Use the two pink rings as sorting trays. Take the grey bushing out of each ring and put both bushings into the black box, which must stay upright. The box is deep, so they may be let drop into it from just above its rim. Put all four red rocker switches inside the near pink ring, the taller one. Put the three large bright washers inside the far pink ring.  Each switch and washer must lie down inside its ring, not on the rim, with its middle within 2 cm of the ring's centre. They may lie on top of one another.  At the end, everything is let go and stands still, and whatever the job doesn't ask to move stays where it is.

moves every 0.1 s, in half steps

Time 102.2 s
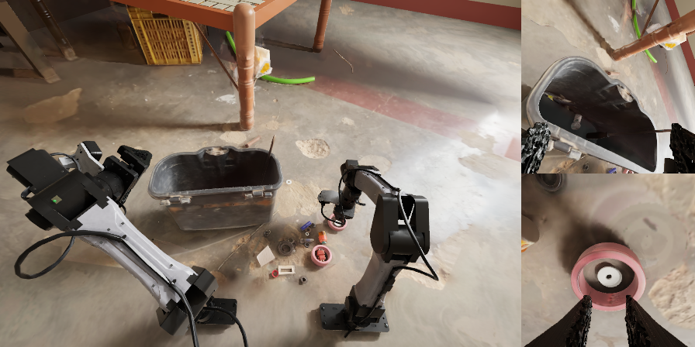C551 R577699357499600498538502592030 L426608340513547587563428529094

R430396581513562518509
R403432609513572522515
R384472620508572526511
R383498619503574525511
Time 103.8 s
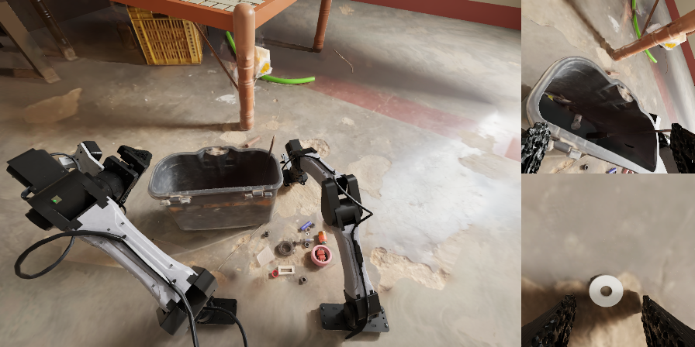C551 R534712405493596527595498531053 L426608340513547587563428529094

R478472520515502504500
R478472518512502504500
R480472517512502504500
R481472515512502504500
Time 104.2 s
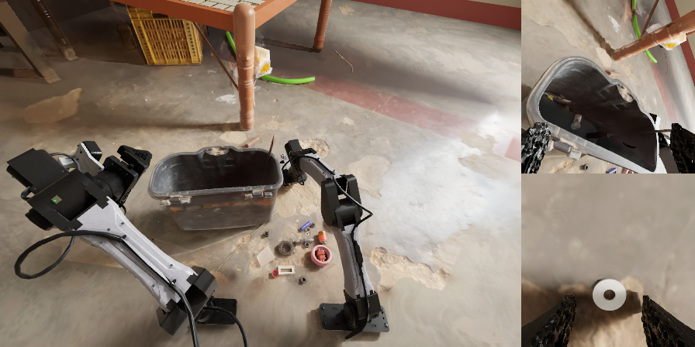C551 R533712406492596528595498531053 L426608340513547587563428529094

R483472514511504505500
R485472513510502503500
R490474510508502501500
R495474511507502503500
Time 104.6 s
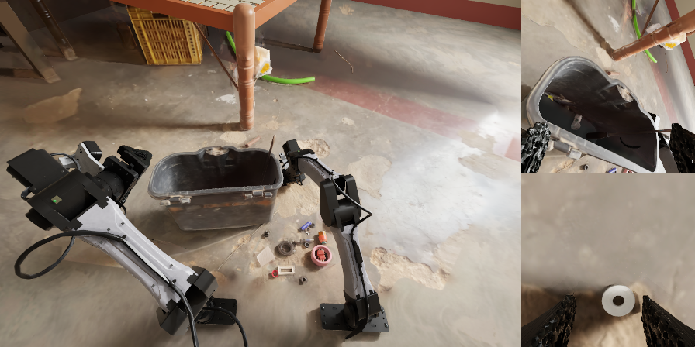C551 R531711407492595530595498530053 L426608340513547587563428529094

R500476510507502503500
R503480508
R503486505
R504498502
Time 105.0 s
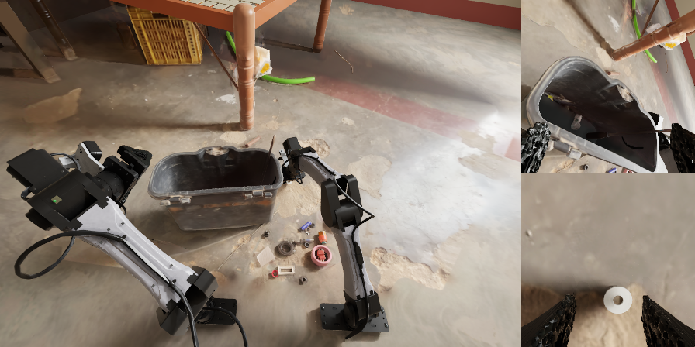C551 R530708408491594533595499530053 L426608340513547587563428529094

R503506498
R503508498
R502508496
R500508497
R500508497
